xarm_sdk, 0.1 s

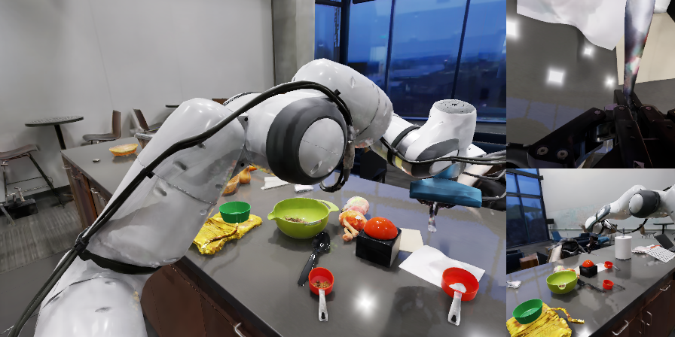R 812 -179 141, 42 9 -90, -22 98 0, 8. Camera -34 -334 537, 66 68 -32, 71 -71 -6
arm.set_servo_cartesian([812.1, -178.9, 141.2, -179.9, 25.5, -167.3])
arm.set_gripper_position(74)

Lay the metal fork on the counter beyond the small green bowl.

arm.set_servo_cartesian([774.2, -138.9, 154.2, -179.9, 25.2, -167.9])
arm.set_gripper_position(0)
